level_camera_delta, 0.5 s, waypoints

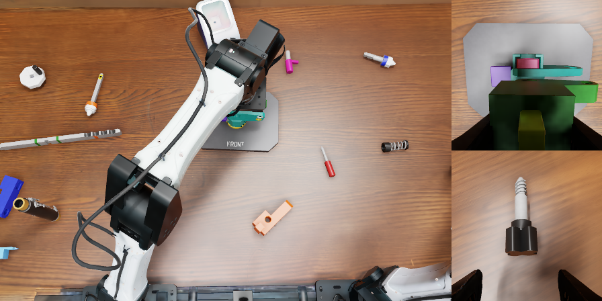R 583 834 262, 25 80 54, 91 0 -42, 57. L 28 743 357, 0 97 25, 100 1 -4, 46. Camera 896, 0 95 31, 100 0 0

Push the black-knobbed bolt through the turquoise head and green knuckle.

R500500500500500500501 L497500499500499500454
